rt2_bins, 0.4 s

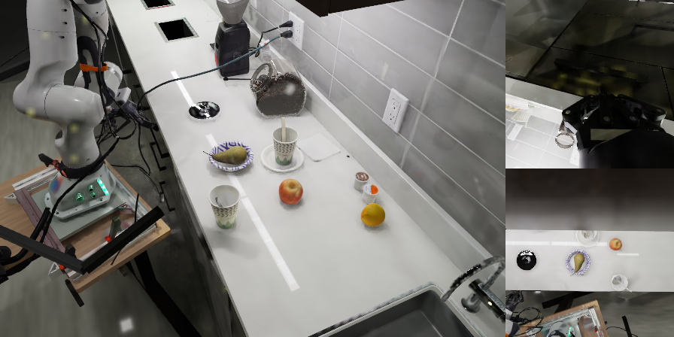R 343 173 -58, 58 -41 -70, 31 91 -28, 0. Camera -191 -1013 876, 49 54 -68, 74 -67 0

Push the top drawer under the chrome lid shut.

0 97 145 155 130 123 127 138
